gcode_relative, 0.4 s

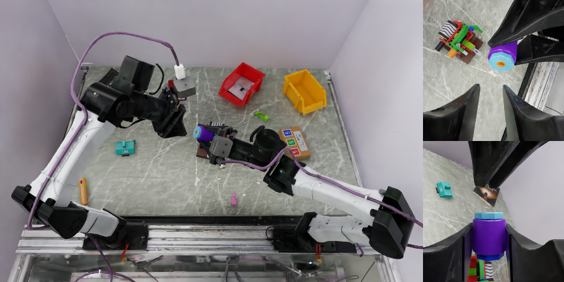R 225 30 289, 39 92 1, 67 -29 68, 40. L 228 87 320, 22 -76 -61, -93 -36 12, 32. Camera -200 28 953, 52 -3 -85, 0 -100 3

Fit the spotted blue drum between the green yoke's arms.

T1 G91 G1 X18.7 Y-4.2 Z-14.1 A-9.1 B4.4 C-5.3 S0.0
T2 G91 G1 X8.1 Y3.8 Z-12.7 A-3.7 B9.7 C12.1 S31.6
